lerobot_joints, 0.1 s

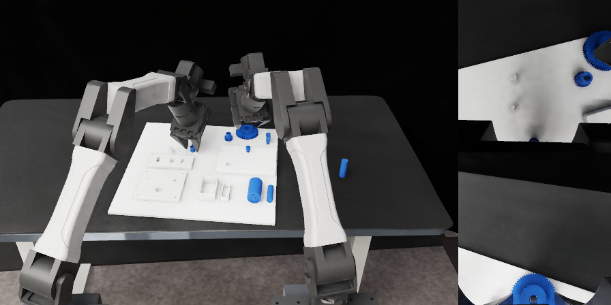R joints 10 136 109 -19 0 0, 589 -151 35, 70 12 -71, 17 -99 1, 52. L joints -26 142 124 -40 0 0, 513 6 23, 47 -22 -86, -43 -90 0, 30. Camera -542 -43 776, 81 -4 -59, -5 -100 0
{"right_j1.pos": 9.6, "right_j2.pos": 136.0, "right_j3.pos": 109.5, "right_j4.pos": -18.5, "right_j5.pos": -0.1, "right_j6.pos": -0.4, "right_grip.pos": 70, "left_j1.pos": -25.5, "left_j2.pos": 142.0, "left_j3.pos": 123.5, "left_j4.pos": -40.4, "left_j5.pos": 0.0, "left_j6.pos": 0.0, "left_grip.pos": 41}

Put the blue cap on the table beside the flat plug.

{"right_j1.pos": 9.3, "right_j2.pos": 136.4, "right_j3.pos": 108.7, "right_j4.pos": -16.8, "right_j5.pos": 0.1, "right_j6.pos": -0.3, "right_grip.pos": 70, "left_j1.pos": -25.7, "left_j2.pos": 142.7, "left_j3.pos": 124.4, "left_j4.pos": -40.4, "left_j5.pos": -0.4, "left_j6.pos": 0.0, "left_grip.pos": 40}
